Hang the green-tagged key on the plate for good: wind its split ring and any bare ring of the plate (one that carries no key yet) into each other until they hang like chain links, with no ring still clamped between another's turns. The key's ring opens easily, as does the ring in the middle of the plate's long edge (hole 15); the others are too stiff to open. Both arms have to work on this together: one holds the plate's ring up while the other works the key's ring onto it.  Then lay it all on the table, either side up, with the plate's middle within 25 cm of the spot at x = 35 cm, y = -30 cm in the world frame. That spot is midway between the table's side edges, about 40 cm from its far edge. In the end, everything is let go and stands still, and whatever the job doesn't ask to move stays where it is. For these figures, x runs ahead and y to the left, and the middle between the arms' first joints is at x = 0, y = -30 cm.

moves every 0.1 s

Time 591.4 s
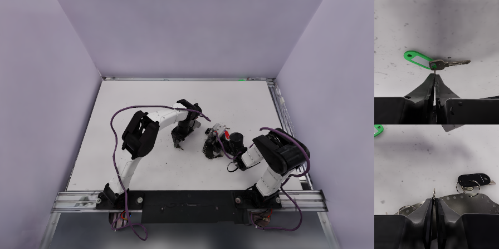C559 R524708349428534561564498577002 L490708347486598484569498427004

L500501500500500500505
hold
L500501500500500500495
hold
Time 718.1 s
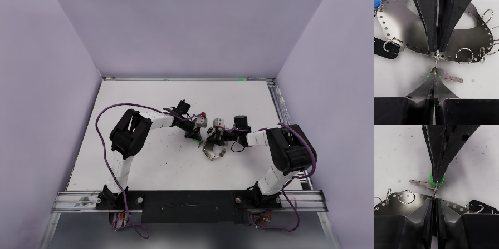C559 R526703347407535515515498599002 L524703352580554473474490404002

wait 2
L502499500
L502499500
hold
L502499500
hold
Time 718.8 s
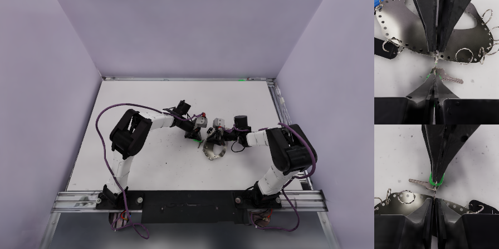C559 R526703347407535515515498599002 L524703352580554473474490404002

hold
hold
hold
hold
R500501500
R500502500
hold
hold
hold
hold
L500499500
L500499500499500500499
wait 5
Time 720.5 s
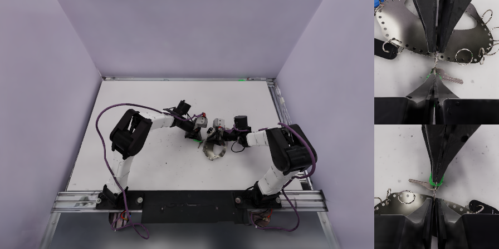C559 R526703347407535515515498599002 L524703352580554473474490404002

hold
hold
hold
hold
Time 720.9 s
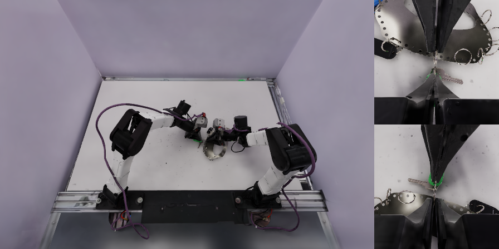C559 R526704347407535515515498599002 L524703352580554473475490404002

hold
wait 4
R499500499
R498500498
R498500498
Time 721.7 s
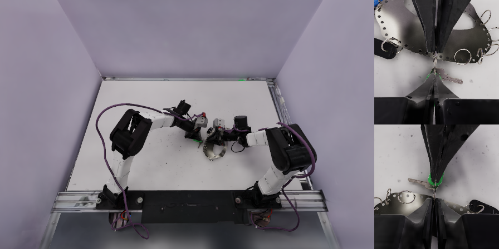C559 R526704347407535515515498599002 L524703352579554473475489404002

hold
hold
hold
hold
hold
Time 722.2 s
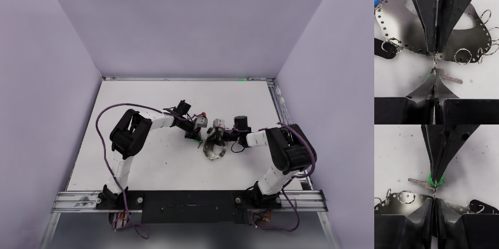C559 R526704347407535515515497599002 L524703352579554473475489404002

hold
hold
hold
hold
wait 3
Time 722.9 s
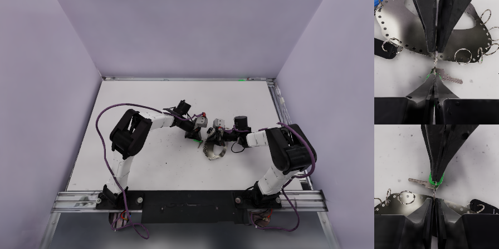C559 R526704347407535516516498599002 L524703352580554473475489404002

hold
hold
hold
L501500499
hold
hold
hold
hold
hold
hold
L501501498501501500499
L501501498
L501501498
L501501498
L501501498
hold
L501501498
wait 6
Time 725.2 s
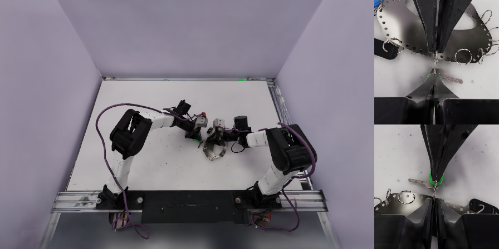C559 R526704347408535516516498599002 L524702352580554473474490404002

hold
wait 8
L500499498
L501499498
L501499498
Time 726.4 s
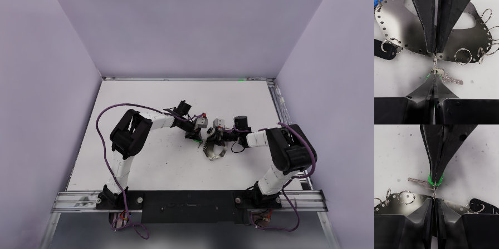C559 R526704347408535516516498599002 L524703351579555473474490404002

hold
L500498500
L500498500
L500498500
L500498500
L500498501
L500498501
L500498501
L500498500
L500498500
L500498501
L500498500
L499499501
L499499502
L499499502
L499499502
L499499502
L499499502
L499499502
L499499502
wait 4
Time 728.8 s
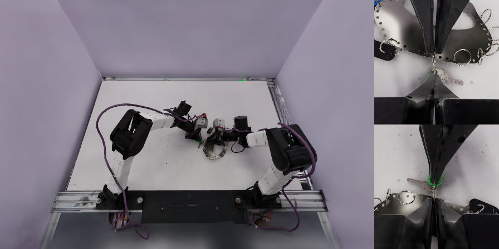C559 R526704347408535516516498599002 L524703351579555473474490404002

hold
hold
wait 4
L500501502501499501499
hold
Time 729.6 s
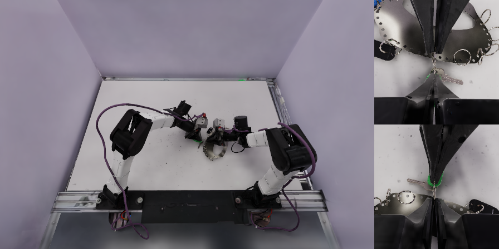C559 R526704347408535516516498599002 L524703351579554473474490404002

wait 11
L500501502
L500501502
L500501502
L500501502
L500501502
L500501502
L500501502
hold
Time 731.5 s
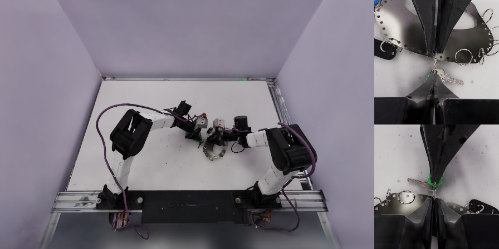C559 R526704347408535516516498599002 L524703352579555474475491404002

hold
L499500498
R502500502 L496503494496500502499
R502500502 L495504493496500503499
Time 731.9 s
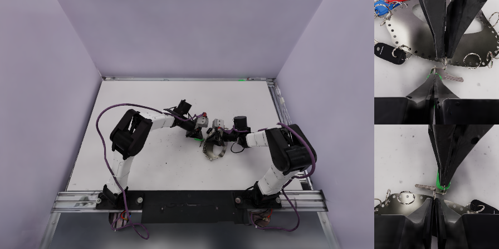C559 R525704346407535515515498599002 L525702353581554476475495403002

R502500502 L495504493496500503499
R502500502 L495504493496500503499
R502500502 L496503494497500502499
L497502496
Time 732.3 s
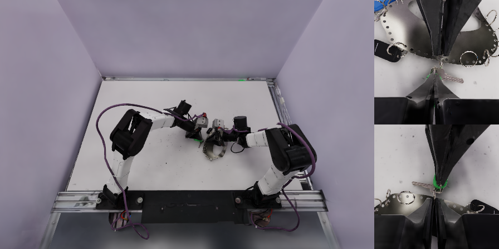C559 R525704346407535515515498599002 L524703352580555475475492404002

L498502497
L499501498
L499501498
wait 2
L499501499
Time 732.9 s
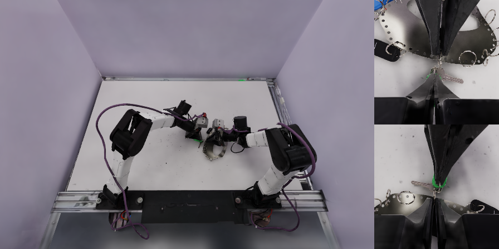C559 R525704346407535515515498599002 L524703352579555474475492404002

L499502499
L499502500
L499502500
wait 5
L496502501
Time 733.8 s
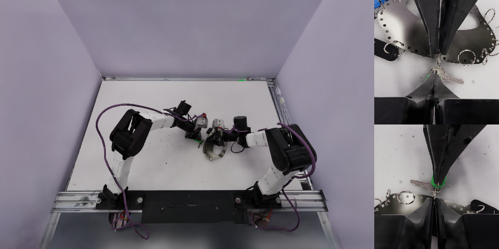C559 R525704346407535515515498599002 L524703352579555474475491404002

L492504502
L492504501
L492502499
L490502498
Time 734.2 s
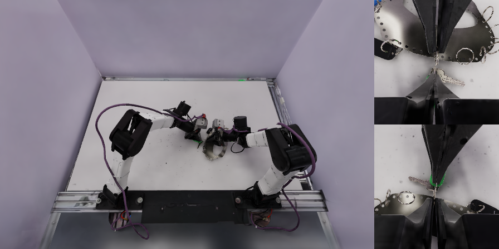C559 R525704346407535515515498599002 L523704351579555474474491404002

L491502498
L493502500
L496501502
L498501503
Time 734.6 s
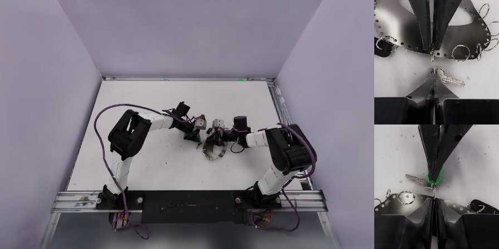C559 R525704346407535515515498599002 L522704350579555473474491404002

L500500502
L501499502
L503499502
L504498502
L504498503
L503498504
L502498505
L502498504
L502498504
L502498504
L502498505
L502498505
L502498504
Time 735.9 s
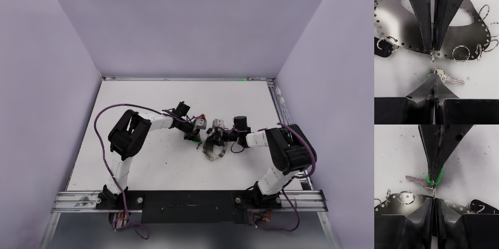C559 R525704346407535515515498599002 L523703350579555473474490404002

L502499503
L501501502
L501501502
L501501502
